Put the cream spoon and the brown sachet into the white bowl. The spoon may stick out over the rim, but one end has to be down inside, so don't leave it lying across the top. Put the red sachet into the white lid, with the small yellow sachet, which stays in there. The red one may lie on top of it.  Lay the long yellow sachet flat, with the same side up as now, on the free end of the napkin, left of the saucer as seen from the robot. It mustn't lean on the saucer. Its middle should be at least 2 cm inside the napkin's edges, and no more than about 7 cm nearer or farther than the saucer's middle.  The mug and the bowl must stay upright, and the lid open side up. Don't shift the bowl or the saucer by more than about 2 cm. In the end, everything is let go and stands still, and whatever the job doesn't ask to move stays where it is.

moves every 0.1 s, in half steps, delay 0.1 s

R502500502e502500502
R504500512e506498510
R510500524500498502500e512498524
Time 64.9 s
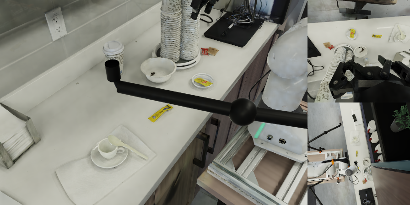C543 R538607470475597505438488423089e635529379

R518500542502496502500e522496540
R524502560502494504500e528496558
R528508574502492504500e532494574
R534518588502490504500e532494586
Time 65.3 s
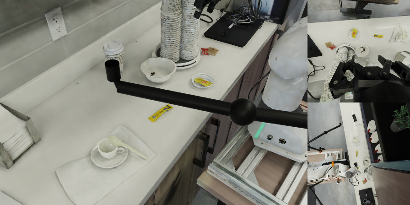C543 R543609478473596505439487422089e639530386

R540532598502490502500e530494596
R549546606504490498500e527496602
R559562608504490494500e523498606
R565576608502488492500e519502606
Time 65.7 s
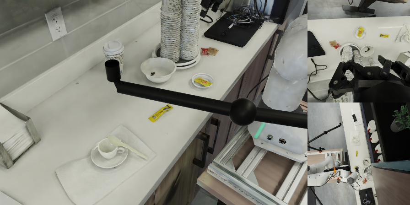C543 R550615490473596505441488420089e644530396

R573588606502488490500e515504604
R579598602502488488500e509506602
R584606594504490484500e504506594
R588608586504490482500e498508588
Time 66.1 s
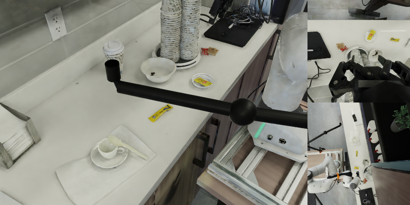C543 R562630503479598503443490418089e647531410

R588606574504488480500e496508580
R586598566504488480500e492506572
R582586556504488482500e490506562
R572572548504490484500e490504550
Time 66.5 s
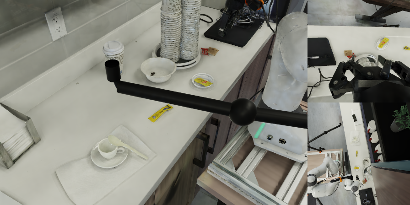C543 R575647510488599502445495416089e647533420

R560554540504490486500e490502540
R540534534504492490500e490500530
R522516528504494494500e492498520
R512504524504494496500
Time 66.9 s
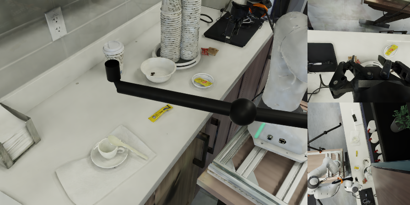C543 R582654513493600502447498415089e647533424

R508500522504494498500
R506500520504496498500
R506500518504496500500
R506500516
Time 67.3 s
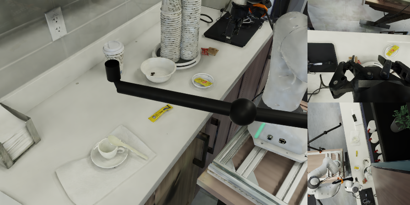C543 R582654514494600502447499415089e646533425

R504500514
R502500510
R500500506
hold
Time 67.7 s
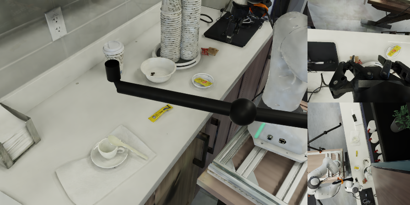C543 R583654515494600503449500414089e646533426

hold
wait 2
R494514516500500498494
R486530534498498496494
R482542548498498494495
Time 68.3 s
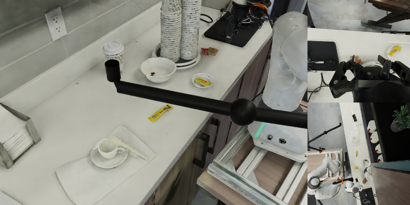C543 R583656517493600503449500414082e645534429

R478548558498498494500
R478546564498500492500
R478546564498502492500
R484530548498504494500
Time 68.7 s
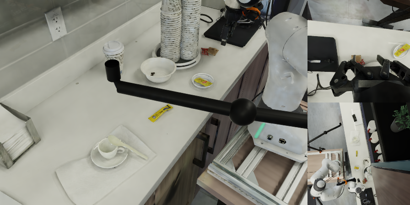C543 R579664526497600502452500412082e640536441

R482528542498504496500
R482526538
R482528536498506498500
R482524526496506500500
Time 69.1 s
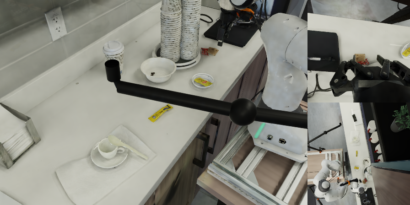C543 R578667531500600502453502412082e637538448

R480520520496506500500
R480518516496506500500
R482516514496506500500
R482516514496508500500
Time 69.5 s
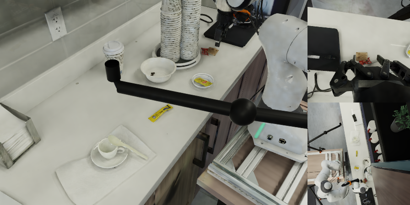C543 R576669534500600502454502411082e636540452

R484516512494508500500
R484516512494508500500
R484514512494506498500
R488512508496506498500
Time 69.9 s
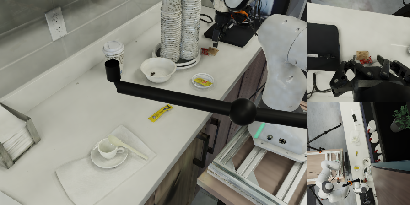C543 R574671536500600502454502411082e635542455

R490508504496506500500
R494506502496508500500
R498504500496508500500
R498502500496508500500
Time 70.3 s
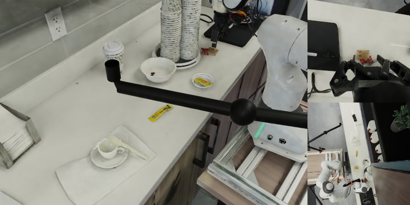C543 R573672536500600502453501412082e635543456

R496502500496508500500
R494502500496506500500
R492500500
R494498500
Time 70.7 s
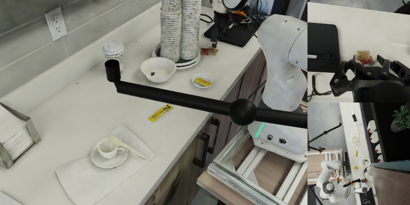C543 R573673536500600500451500413082e636544457

R496496500
R498496500
hold
hold
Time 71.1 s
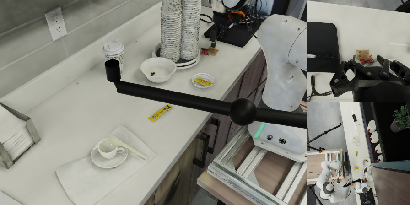C543 R572672537500600500451500413082e637545458

R504498498
R504500498
R504500498
R504500498
R504500498
R504500498
R504500498
R504500498
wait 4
R502518500
R504532502
R506540504
R498544506
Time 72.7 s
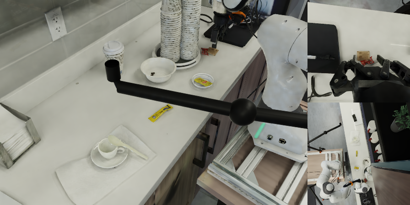C543 R575675536502600499451500413082e637546458

R490544508
R484540512
R482536516502504506500
R482528518504504506500
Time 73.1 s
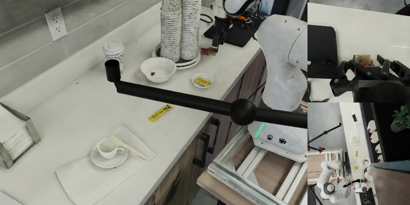C543 R576679535502600498452500412082e637548459

R482526520504504504500
R484526520504502504500
R484528520
R484526520502502506500
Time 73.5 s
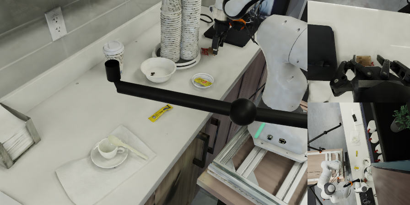C543 R576681535503600499452500412082e638549460

R484522520502504506500
R484516520502504506500
R484512520504504504500
R484512520504502504500
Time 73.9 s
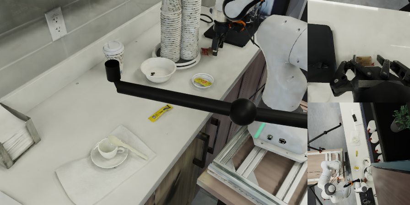C543 R576683535502600499451500413082e638550461

R484510518
R486510516
R490506510
R496504506
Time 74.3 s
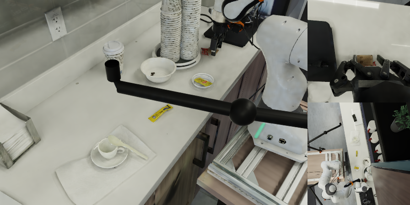C543 R574684537501600500451500413082e637551463

hold
hold
hold
hold
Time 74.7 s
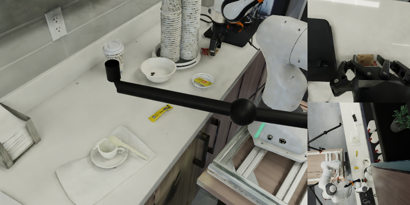C543 R574684538500600500451500413082e637552463

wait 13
R502498498500500500468
R500498498500500500468
R500498498500500500472
R500498498500500500483
